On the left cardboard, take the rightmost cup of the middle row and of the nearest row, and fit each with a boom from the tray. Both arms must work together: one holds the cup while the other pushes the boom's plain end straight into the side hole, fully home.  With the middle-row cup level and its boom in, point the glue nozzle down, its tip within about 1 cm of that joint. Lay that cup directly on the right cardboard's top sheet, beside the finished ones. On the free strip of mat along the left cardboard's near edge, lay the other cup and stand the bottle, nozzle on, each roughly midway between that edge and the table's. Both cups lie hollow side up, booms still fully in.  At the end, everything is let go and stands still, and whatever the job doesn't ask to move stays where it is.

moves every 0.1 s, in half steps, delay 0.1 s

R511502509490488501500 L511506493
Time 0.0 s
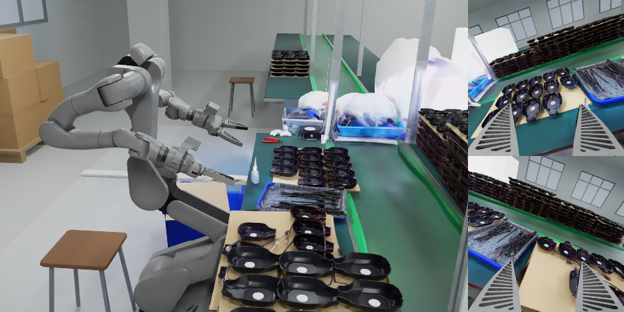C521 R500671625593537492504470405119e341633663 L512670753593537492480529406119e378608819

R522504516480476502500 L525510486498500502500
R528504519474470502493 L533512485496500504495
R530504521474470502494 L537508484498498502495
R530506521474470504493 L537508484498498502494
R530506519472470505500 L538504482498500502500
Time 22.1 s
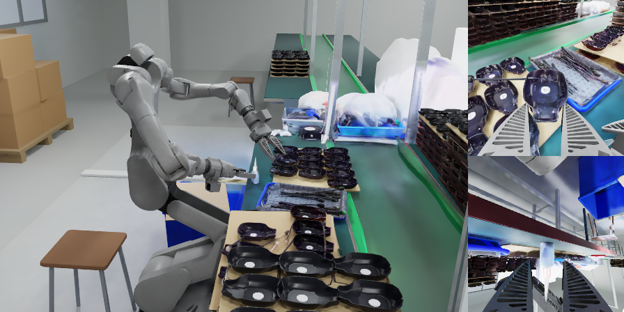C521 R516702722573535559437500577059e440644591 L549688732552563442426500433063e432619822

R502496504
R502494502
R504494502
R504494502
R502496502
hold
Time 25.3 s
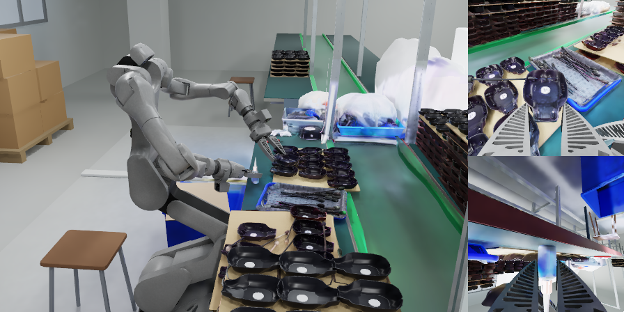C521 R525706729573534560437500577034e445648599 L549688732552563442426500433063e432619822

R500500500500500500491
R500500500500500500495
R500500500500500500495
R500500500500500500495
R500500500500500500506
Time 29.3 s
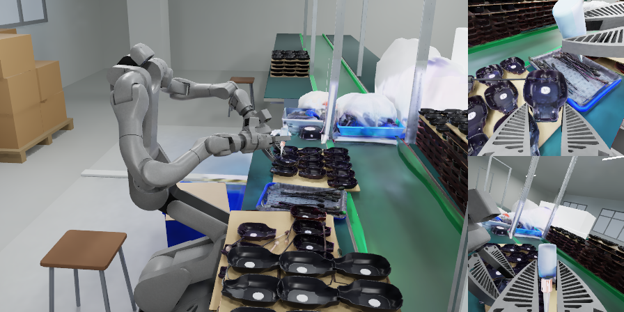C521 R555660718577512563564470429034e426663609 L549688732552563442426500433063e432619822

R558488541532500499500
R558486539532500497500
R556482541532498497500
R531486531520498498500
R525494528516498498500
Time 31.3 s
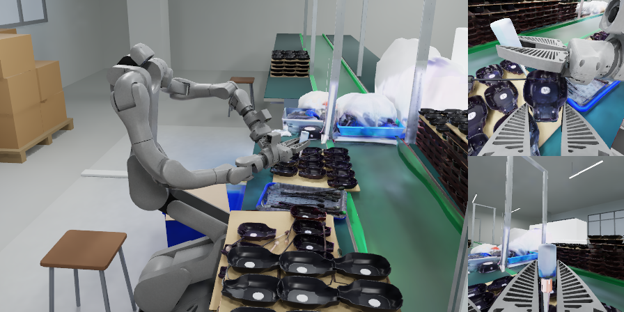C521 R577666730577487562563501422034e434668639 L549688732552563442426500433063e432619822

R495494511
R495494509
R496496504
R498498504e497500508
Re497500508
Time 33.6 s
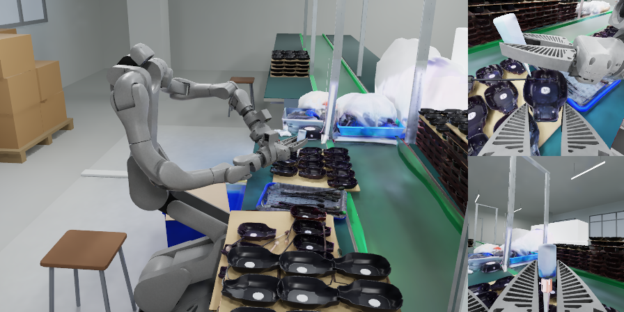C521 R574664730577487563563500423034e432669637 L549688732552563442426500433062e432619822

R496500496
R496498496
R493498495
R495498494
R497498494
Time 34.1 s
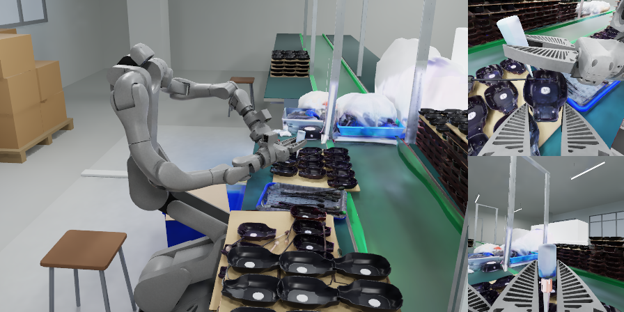C521 R573665729577487563563500423034e431669637 L549688732552563442426500433062e432619822

R500496496
R500496498
R500496498
R500496498
R500496498
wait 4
R496476496
R491452493498500498500
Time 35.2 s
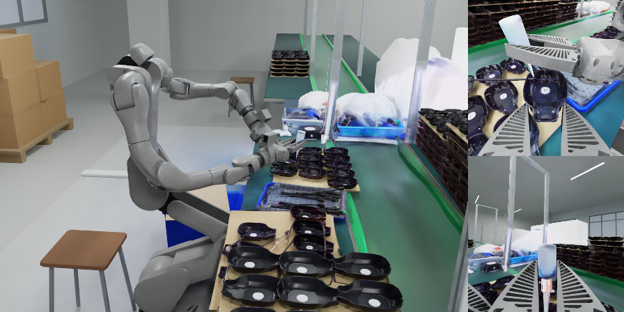C521 R572664728576486563564500423034e430669636 L549688732552563442426500433062e432619822

R477464488492500499500
R465484487486500499500
R448510485480500500500
R440522482478502500500
R434530480476502502500
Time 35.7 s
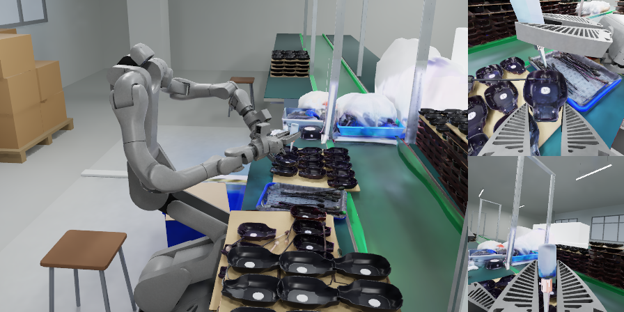C521 R564657726576491564564492423034e425669626 L549688732552563442426500433062e432619822

R432530482476500502500
R434530482476500500500e446496463
R436530480476502500500e447496467
R430534485478500502500
R432532482478500502500
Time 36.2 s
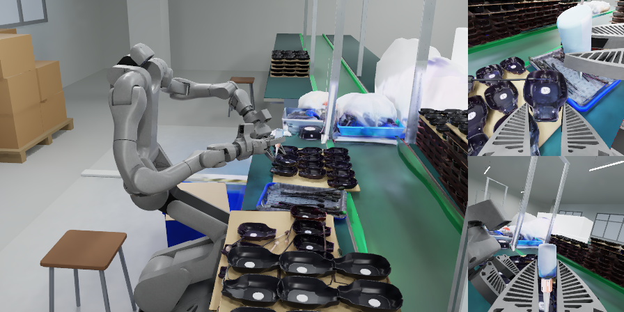C521 R547662722576503565564477426034e413668616 L549688732552563442426500433062e432619822

R432530480476502500500
R432528480476502500500
R457524490449494473500
R484516498422488443500
R505502493413486428500e549468449
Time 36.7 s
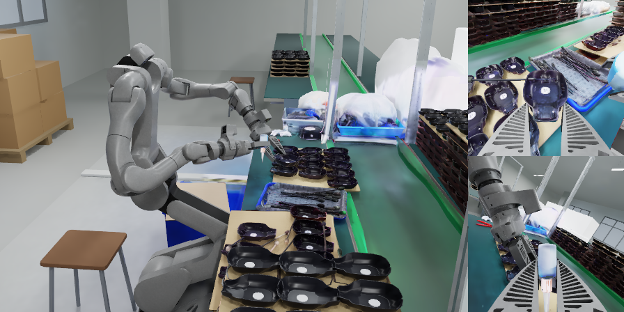C521 R533668719576514563560447440034e407663605 L549688732552563442426500433062e432619822

R511494491413486428500e548468459
R509498493413486430500
R513492491413486428500
R515492491414486426500
R515494491414486426500
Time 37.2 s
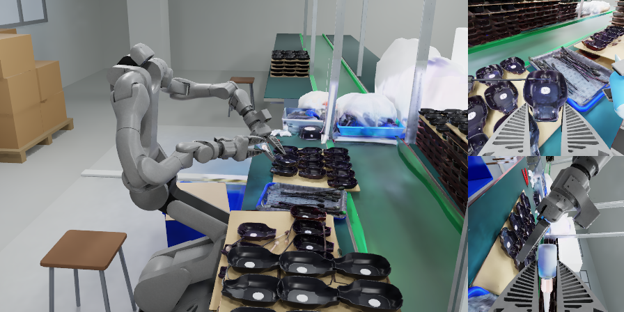C521 R532668719576514563510401510034e418655595 L549688732552563442426500433062e432619822

R510498495413484428500
R508498495413484428500e523482486
R506498497413486428500e519484488
R502506498413486430500
R499528508442488459500
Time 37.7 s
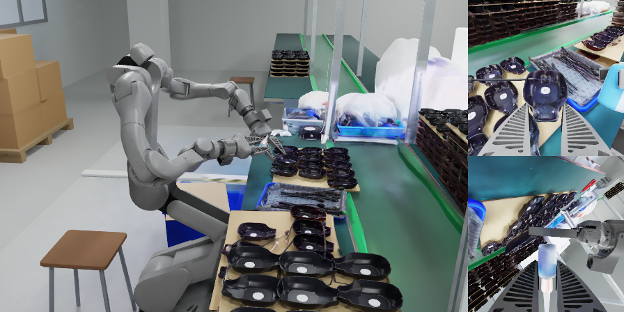C521 R533668719577513563451449571034e425650591 L549688732552563442426500433062e432619822

R497548514466492485500
R492558521475494494500
R492558523478494496500
R492560523478494496500
R492560523478494496500e506520525
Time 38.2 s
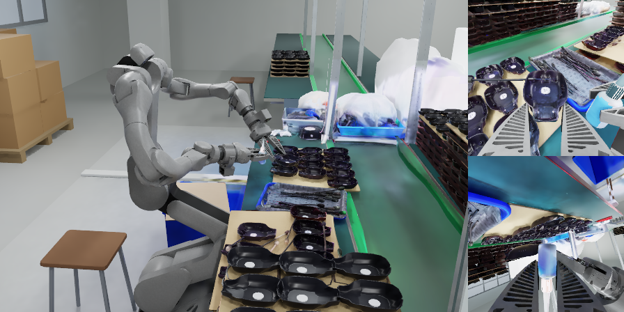C521 R532679722575522563441478578034e429650592 L549688732552563442426500433062e432619822

R492558523478494496500e507522527
R490562523478494496500
R490556521480496496500
R492548519486496497500
R495528515492496499500
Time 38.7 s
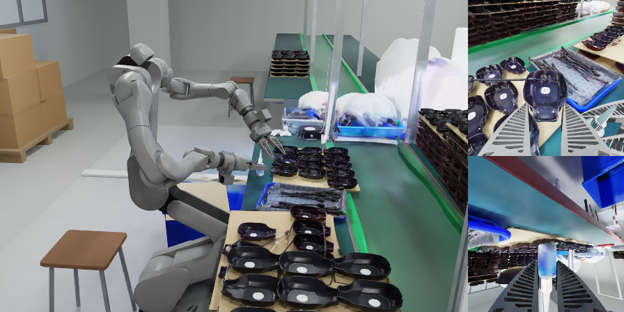C521 R530694726573532560438495578034e431654598 L549688732552563442426500433062e432619822

R497524510494498499500
R497524510
R497524508
R495516507
R495512509
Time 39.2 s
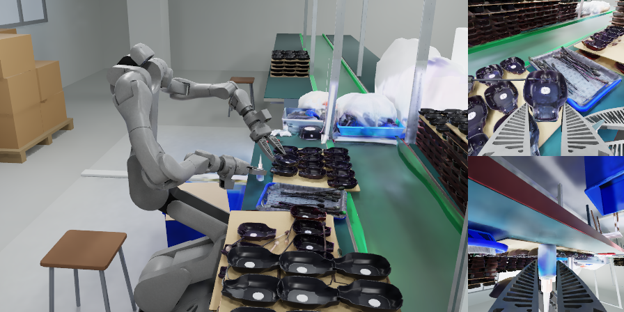C521 R530701727573534559437499578034e432656601 L549688732552563442426500433062e432619822

R495510507
R495510507
R495510509
R495512509
R495510509
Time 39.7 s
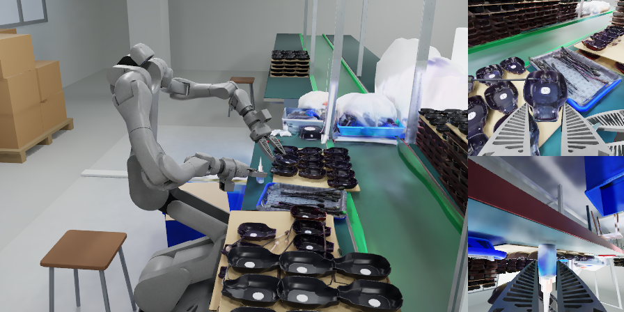C521 R530704728573534559437499578034e431657602 L549688732552563442426500433062e432619822

R495506507
R495502507
R493502507
R493502507
R492502505
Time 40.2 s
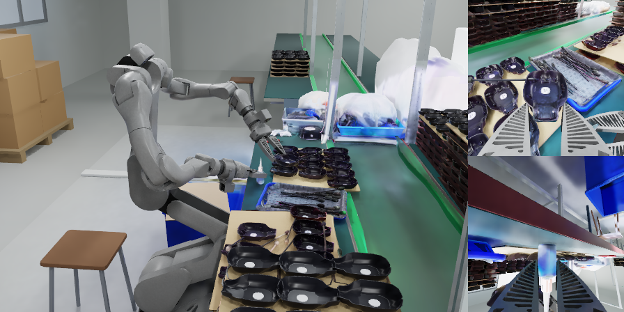C521 R530705728573534559437499578034e431658602 L549688732552563442426500433062e432619822

R494502505
R496502502
hold
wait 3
R500502500498500500520
R500502500498500500520
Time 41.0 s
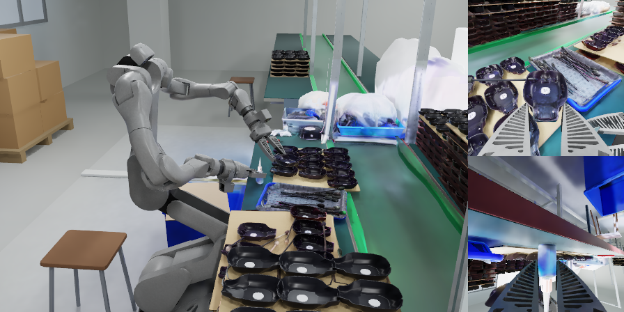C521 R530705729573533560437499577034e431658602 L549688732552563442426500433062e432619822

R502498500498500500513
R504496500
R506496497
R504496498
R504498498
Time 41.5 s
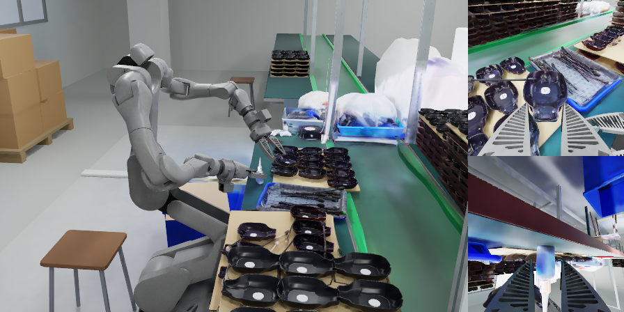C521 R529706729572534560436500577052e431658602 L549688732552563442426500433062e432619822

R487484485
R467470471
R464466461
R466470457
R481470452498504504500
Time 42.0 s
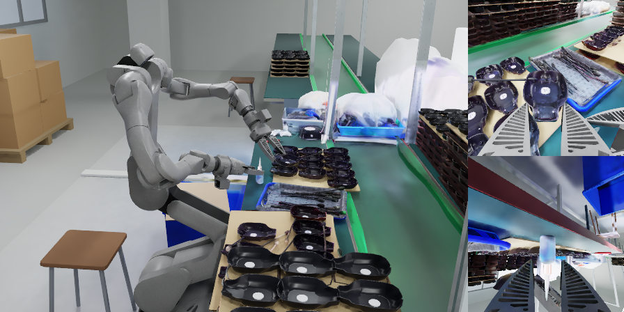C521 R525699724573534560437500577052e428654596 L549688732552563442426500433062e432619822

R497468448496506504500
R515458444496506502496
R521456444496506502500
R523456444494508503494
R521456444494508503500
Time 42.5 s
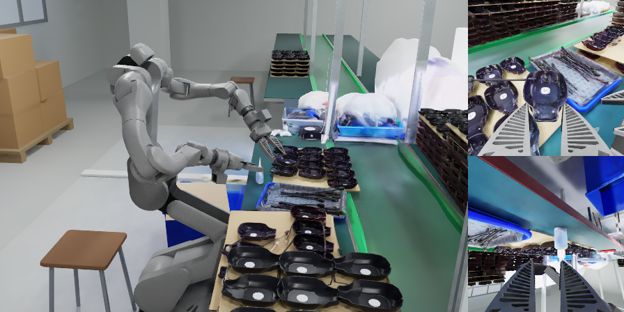C521 R524691713573538556440499580048e426646587 L549688732552563442426500433062e432619822

R521454444496506502495 L490498475
R523456442496508504500 L481498450498502498490
R527460443494508505495e500468478 L474498434
R529460447494508505500e502472482 L474498434498504498490
R529478449495510509495 L476496434
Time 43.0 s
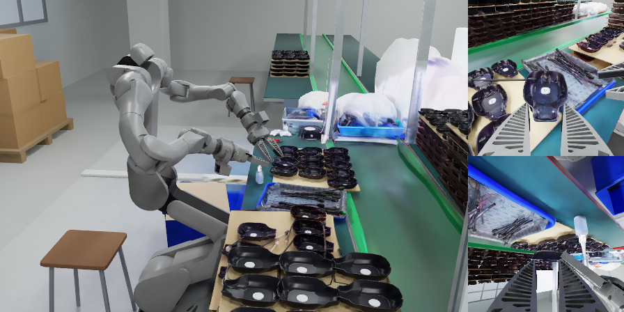C521 R530680698576543549446499584040e428637581 L545688723551562441425500434062e433623821

R539480450495510509500 L478494436498504500490
R552478451495512507500 L478492434498504498490
R557480448495512507500 L478492436498504498490
R556480452495512509494 L476494434
R556478452495512509494 L478492436498504498490
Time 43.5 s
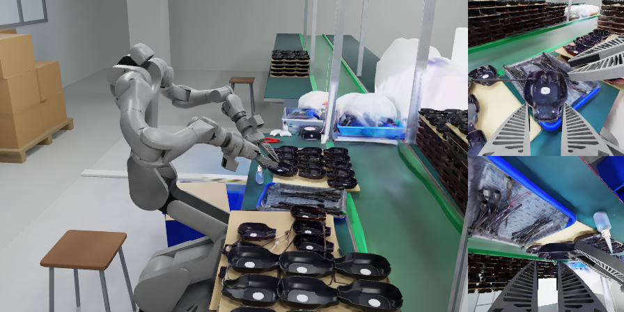C521 R540677686575552540454497589035e434631579 L538688707550561439422499437062e437629817

R556478452495512509494 L478492434496504498490
R558478452495512509500 L478494436498504498490
R558476452495512509500 L478494436
R558476454495512507500e540494516 L480490434498504498490
R558476452495512507494e540496518 L477492432
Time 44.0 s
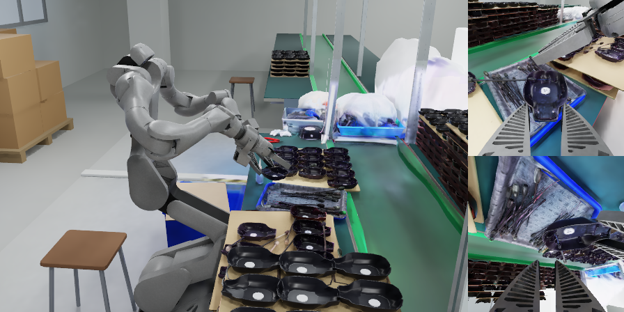C521 R553673674573561530464498593028e444627581 L532687691548560436420499439062e442638811

R550486455497512510494 L478494436498502496490
R552482455497512510494 L478496434498504496490
R556478454495512509500 L480498436e527520469
R556476454495512509495 L482496437498502498490e531518469
R554478457495512509500 L480494438498504498490
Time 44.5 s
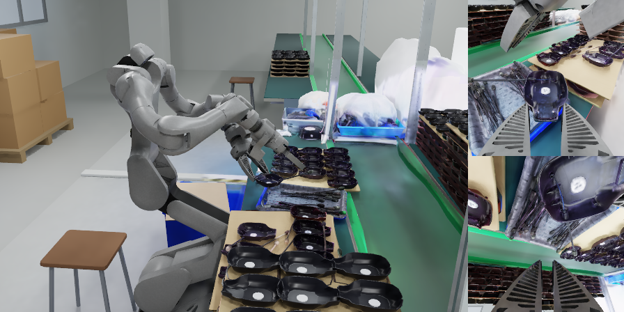C521 R565670662570569519475498597019e453624586 L525687674547558434419499442062e448646802

R552482455495512511500 L480496436498504498490
R552484457495512511500 L482500437498502498490
R534488475496508504500 L482500437498502498490
R514492495 L482500437498502498490e526514461
L482500437498504498490e529508463
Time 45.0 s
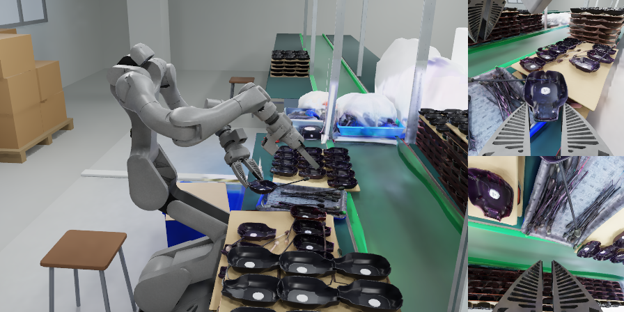C521 R576667653566574511484500599016e463620591 L519688658545557431417498445062e453652792

L484496437
L484496437498502496490
L480498436
L482500437498502498490
L480502438e524504456
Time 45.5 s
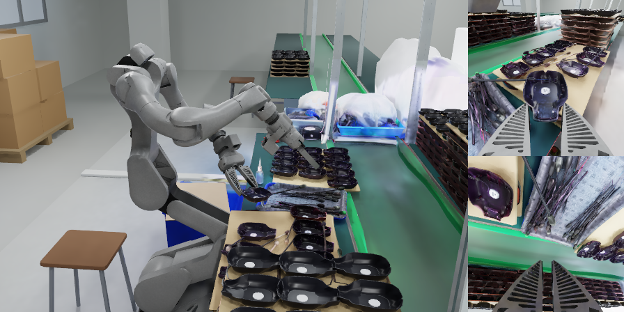C521 R576667653566574511484500599016e463620591 L512688642543555429415498448062e458656781

L482510443502502500490e526502453
L485512451
L489512467502500502490
L492516477504500502490
Re499490494 L492520481e514496477
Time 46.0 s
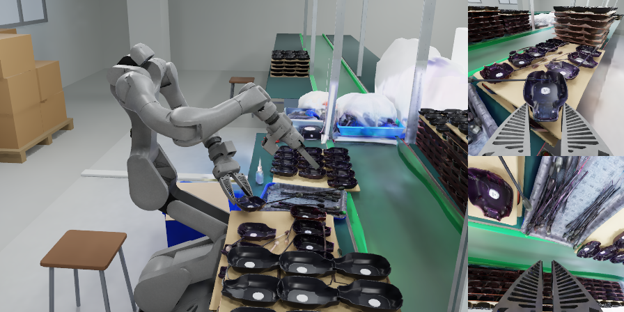C521 R576667653566574511484500599016e463620591 L508691631542556428414498449062e461658771

Re499488494 L491522485504500502490e516494482
R504490500 L497514488
L499508490502500502490
L499508494
L500510498
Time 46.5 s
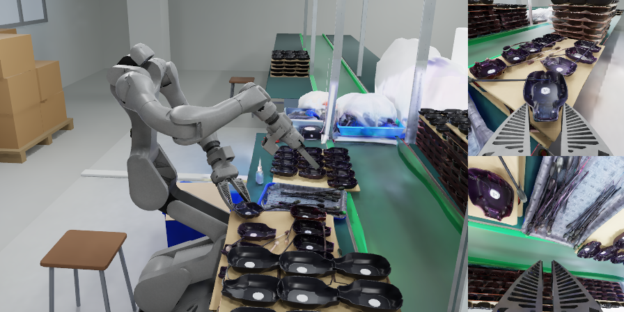C521 R576667653566574511484501599016e463618590 L506695627540559430414498449062e463657767

L498512498
L500512496
L500512496e512492499
L498512498502500500490e514490499
L504506502
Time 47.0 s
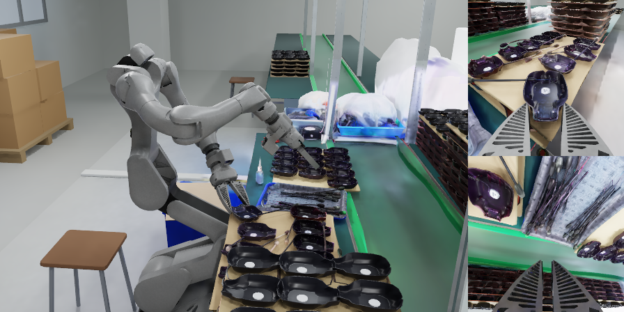C521 R575667653566574511484500599016e463618590 L505698626540559430414499450062e464657767

L504502502
hold
hold
hold
L498502500500498502516
L500502500500498500516
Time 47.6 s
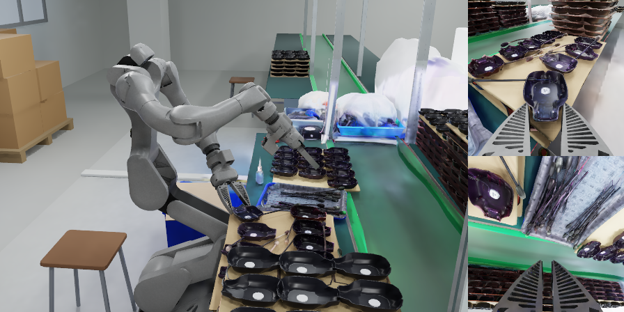C521 R575667653566574511484500599016e463618590 L506698626540560431414499449062e465656767

L500502500500500500515
hold
hold
hold
hold
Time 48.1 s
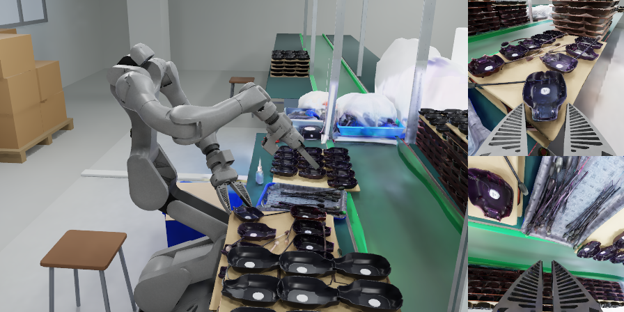C521 R575667653566574511484500599016e463618590 L506698626540560431414499449076e465656767

L495474507498500498500
L491448515494500497500
L495444527494498497500
L501452534496498496500
L510462543498496498500
L521468550498492498500
